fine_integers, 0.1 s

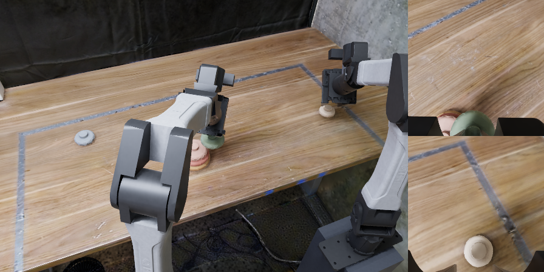R 395 -438 62, 61 -29 -74, -43 -90 0, 48. L 371 -18 109, 54 -39 -75, -58 -82 0, 17. Camera -200 230 746, 65 -25 -72, -37 -93 0
39500,-43811,6206,27263,-6120,10498,4787,37116,-1799,10880,26172,-8309,9951,1722

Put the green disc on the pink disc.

39503,-43801,6212,27282,-6103,10510,4728,38281,1595,12713,26166,-7675,10672,0
